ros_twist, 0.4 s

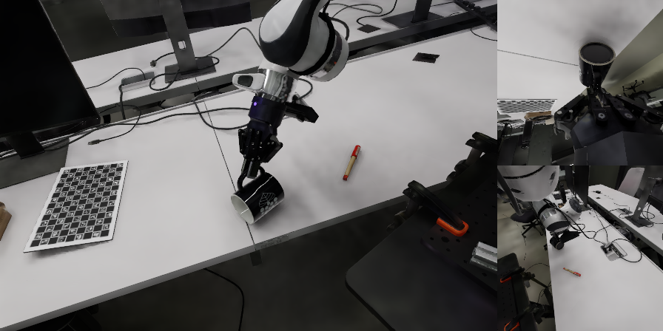R 481 241 115, -21 62 -76, -98 -9 19, 16. Camera 49 470 572, 66 -35 -67, -57 -81 -13

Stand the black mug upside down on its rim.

twist: {linear: {x: 0.002, y: 0.011, z: 0.093}, angular: {x: -0.27, y: -0.04, z: 0.01}}
gripper: {position: 0.000}
